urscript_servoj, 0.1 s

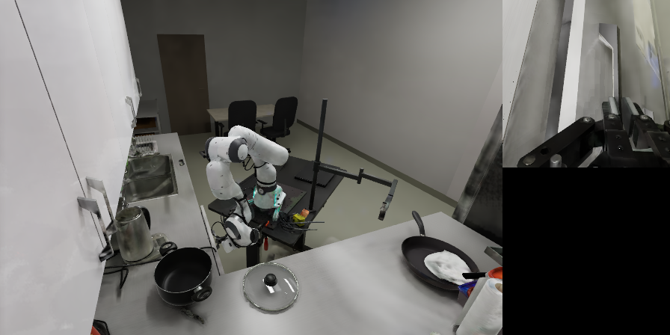R joints -8 55 9 -135 -95 118 57, 287 -146 -72, -6 -81 -58, -67 47 -57, 10. Camera 1088 642 967, -74 -51 -45, -57 82 0
servoj([-0.1431, 0.9677, 0.1511, -2.3567, -1.6551, 2.0588, 0.9948])
rq_move(225)

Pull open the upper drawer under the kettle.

servoj([-0.1826, 0.9310, 0.1482, -2.3720, -1.6421, 2.1299, 0.8896])
rq_move(255)
